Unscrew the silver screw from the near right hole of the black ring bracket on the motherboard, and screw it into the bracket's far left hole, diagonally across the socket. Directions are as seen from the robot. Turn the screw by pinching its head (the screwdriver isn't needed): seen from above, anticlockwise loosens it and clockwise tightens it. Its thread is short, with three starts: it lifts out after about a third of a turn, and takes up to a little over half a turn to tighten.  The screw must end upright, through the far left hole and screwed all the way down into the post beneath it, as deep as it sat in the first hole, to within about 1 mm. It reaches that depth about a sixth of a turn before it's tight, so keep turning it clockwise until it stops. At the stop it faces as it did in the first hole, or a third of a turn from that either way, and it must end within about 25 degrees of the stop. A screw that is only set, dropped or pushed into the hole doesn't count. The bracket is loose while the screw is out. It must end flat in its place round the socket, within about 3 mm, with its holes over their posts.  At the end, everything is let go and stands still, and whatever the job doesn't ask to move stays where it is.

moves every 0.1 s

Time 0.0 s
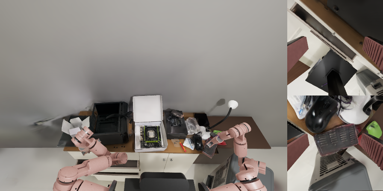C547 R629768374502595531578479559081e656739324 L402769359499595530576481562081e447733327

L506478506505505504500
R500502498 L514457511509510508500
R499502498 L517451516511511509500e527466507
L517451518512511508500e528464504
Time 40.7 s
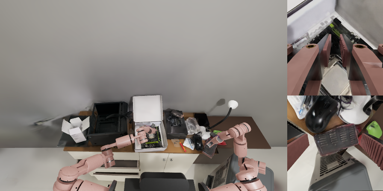C547 R629768374502595531578479559081e656739324 L523792414539579548578500437017e436731340

L500500500500500500508
hold
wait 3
L501494500
L500488500
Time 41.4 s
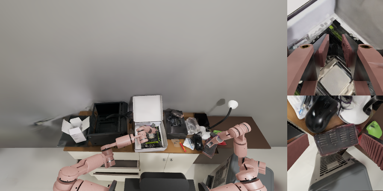C547 R629768374502595531578479559081e656739324 L524790414539579548578500437021e435731341

L496479496500500500540
L492473492500500500540
L489473489501500500540
L486474486501500500529
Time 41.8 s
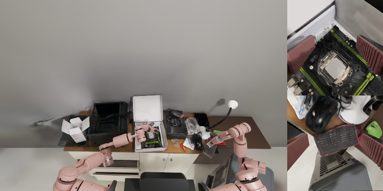C547 R629768374502595531578479559081e656739324 L521780411539579548577500437065e432731342

L484478484500500500516
L484478483500500499506
L491488491
L499498499
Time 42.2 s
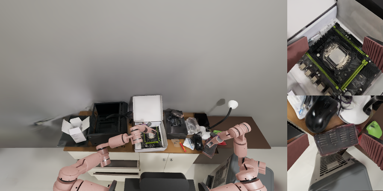C547 R629768374502595531578479559081e656739324 L515771405539578548578500437080e427733342

hold
hold
hold
hold
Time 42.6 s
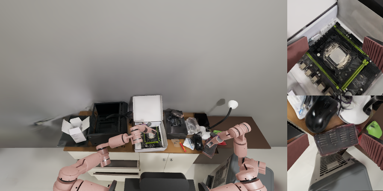C547 R629768374502595531578479559081e656739324 L514772405539578548578500437080e427733342

hold
hold
hold
hold
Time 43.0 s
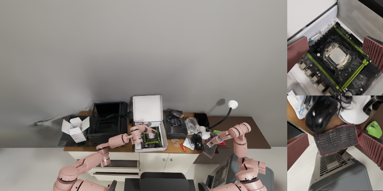C547 R629768374502595531578479559081e656739324 L514772405539578548578500437080e427733342

hold
hold
hold
hold
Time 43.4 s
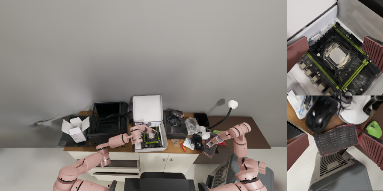C547 R629768374502595531578479559081e656739324 L514772405539578548578500437080e427733342

done
